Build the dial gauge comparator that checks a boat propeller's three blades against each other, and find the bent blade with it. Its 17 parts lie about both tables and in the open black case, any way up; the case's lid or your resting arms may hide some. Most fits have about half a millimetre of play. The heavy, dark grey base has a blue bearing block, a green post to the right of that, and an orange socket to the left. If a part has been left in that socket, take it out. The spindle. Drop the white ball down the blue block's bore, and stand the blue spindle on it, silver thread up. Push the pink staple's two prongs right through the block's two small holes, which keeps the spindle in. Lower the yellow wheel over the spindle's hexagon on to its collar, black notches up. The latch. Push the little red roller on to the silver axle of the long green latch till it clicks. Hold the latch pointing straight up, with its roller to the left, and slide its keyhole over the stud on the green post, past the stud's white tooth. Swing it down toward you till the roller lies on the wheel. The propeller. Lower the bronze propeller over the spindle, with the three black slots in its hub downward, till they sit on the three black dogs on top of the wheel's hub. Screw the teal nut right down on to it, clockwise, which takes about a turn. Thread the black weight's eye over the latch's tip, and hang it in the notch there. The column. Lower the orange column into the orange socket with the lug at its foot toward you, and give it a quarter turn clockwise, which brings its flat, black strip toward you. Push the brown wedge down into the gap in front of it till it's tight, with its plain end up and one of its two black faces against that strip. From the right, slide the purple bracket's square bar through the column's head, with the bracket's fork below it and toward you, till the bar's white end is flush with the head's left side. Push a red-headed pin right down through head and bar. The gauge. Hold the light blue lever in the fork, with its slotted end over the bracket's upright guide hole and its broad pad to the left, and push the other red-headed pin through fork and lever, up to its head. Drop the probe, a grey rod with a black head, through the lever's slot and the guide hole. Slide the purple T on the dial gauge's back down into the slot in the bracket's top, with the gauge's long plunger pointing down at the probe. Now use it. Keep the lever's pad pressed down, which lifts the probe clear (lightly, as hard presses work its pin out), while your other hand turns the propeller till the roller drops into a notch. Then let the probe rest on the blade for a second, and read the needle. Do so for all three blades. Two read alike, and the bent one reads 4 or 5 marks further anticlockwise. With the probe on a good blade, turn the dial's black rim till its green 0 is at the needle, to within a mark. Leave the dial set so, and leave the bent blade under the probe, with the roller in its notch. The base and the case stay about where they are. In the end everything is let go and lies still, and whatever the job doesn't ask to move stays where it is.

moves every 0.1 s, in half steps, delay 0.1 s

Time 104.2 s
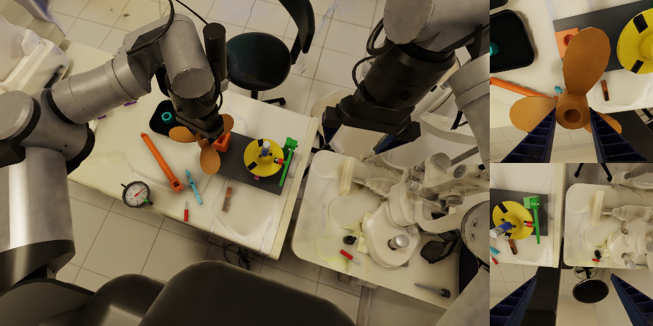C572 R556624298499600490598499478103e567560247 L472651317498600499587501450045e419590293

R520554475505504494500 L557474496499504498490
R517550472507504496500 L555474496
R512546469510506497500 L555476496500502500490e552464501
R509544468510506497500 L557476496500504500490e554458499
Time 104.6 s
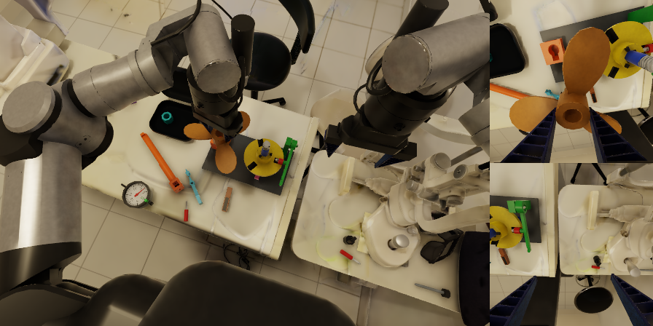C572 R560633294501600497596498473103e578560240 L484646316499600499586500448045e429587294

R508544469509504495500e550520465 L556474498
R509548466511504495500e553526460 L577466494500504500490
R505550465514504498500 L598458492498506501490
R505542467512504499500 L594462494
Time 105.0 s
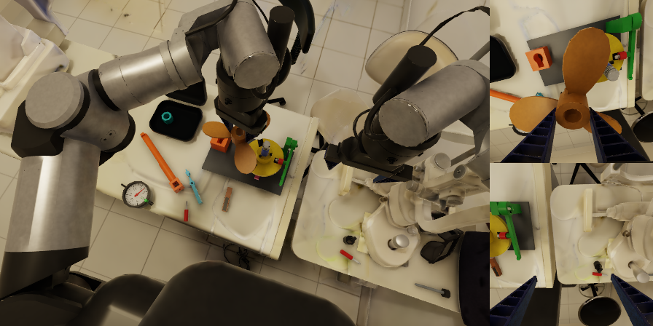C572 R562642288504600506595498468103e587562232 L498641315499600498584500446045e442581293

R506534471510504497500 L576472497500502500490e585462469
R506530477508502498500 L548488499e553470476
R505526480506502498500 L526498505
R502516487 L509516502
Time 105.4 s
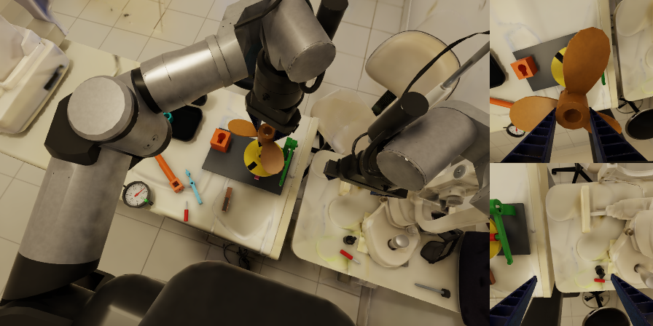C572 R564648284506599513594499465103e593563225 L512638313499600498583500444045e458576288

R500506494 L508524500
R499502498 L502528499
Re504510501 L499528498e494496502
Re504510501 L498516501e494490500
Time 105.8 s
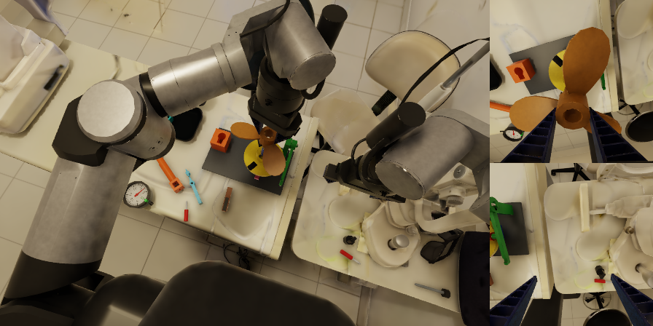C572 R564650283506599514594499465103e594563224 L513643313499600497583499444045e459578288

L495500506
L501494502
L501496502
L501496502
L501496502
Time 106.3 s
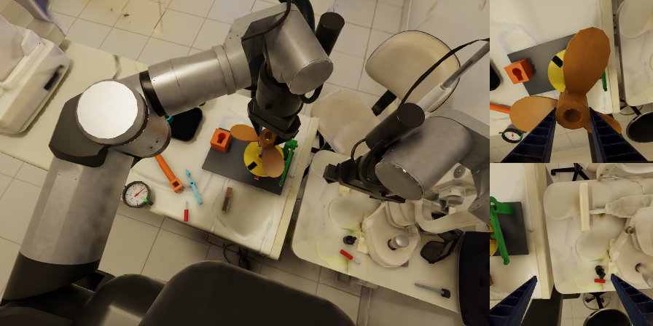C572 R564650283506599514594499465103e594564224 L513644313498600498583500444045e459577288

L500496500
hold
hold
hold
